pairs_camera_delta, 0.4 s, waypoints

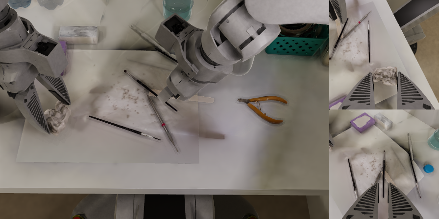R 8 -34 909, -30 26 92, 69 -60 40, 25. L -221 8 863, 19 63 76, -40 75 -52, 67. Camera 792, 0 -55 -84

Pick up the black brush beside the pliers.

R: position x=-4 y=-1 z=+0 rotation rx=+0.1 ry=+0.0 rz=+0.1 grip=+1 | L: position x=-6 y=+4 z=+2 rotation rx=-0.5 ry=+0.3 rz=+0.6 grip=-11
